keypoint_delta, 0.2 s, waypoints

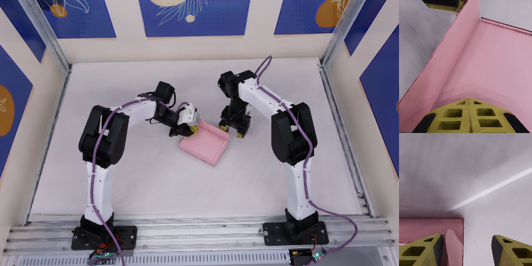R 111 900 530, -5 99 -14, 87 -3 -50, 43. L -25 911 542, 78 61 -12, -15 0 -99, 0. Camera 964, -1 86 51, 100 1 0

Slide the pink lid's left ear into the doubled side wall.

R500499499494499513502502508 L501501500500499500500500499
